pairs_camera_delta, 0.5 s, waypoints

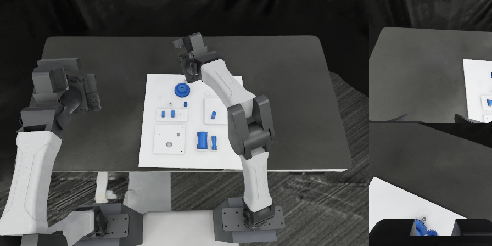R 26 -166 988, -21 -16 96, 92 -35 15, 12. L -293 -65 771, -4 -41 91, 100 -6 2, 74. Camera 909, 1 -39 -92

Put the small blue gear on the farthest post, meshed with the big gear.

R: position x=-15 y=-7 z=+8 rotation rx=+1.2 ry=-0.5 rz=+0.0 grip=-12 | L: position x=+0 y=+0 z=+0 rotation rx=-0.1 ry=+0.0 rz=+0.0
